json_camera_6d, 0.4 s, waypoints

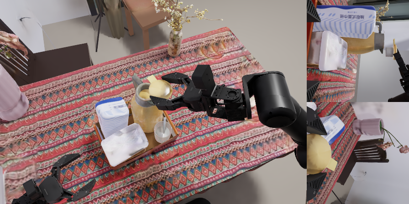R 14 -44 679, -78 -17 61, 47 -79 38, 78. L -230 232 763, 77 -47 43, 63 70 -35, 107. Camera 925, 0 -44 -90
{"right": {"position": [0.014, -0.044, 0.679], "rotation": [-0.414, -0.584, -0.698, 0.473, -0.793, 0.384], "gripper": 0.078}, "left": {"position": [-0.230, 0.232, 0.763], "rotation": [0.134, -0.539, -0.832, 0.626, 0.696, -0.351], "gripper": 0.107}}

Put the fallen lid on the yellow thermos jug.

{"right": {"position": [-0.013, -0.056, 0.684], "rotation": [-0.414, -0.584, -0.699, 0.471, -0.794, 0.384], "gripper": 0.065}, "left": {"position": [-0.230, 0.232, 0.763], "rotation": [0.134, -0.539, -0.832, 0.626, 0.697, -0.351], "gripper": 0.108}}
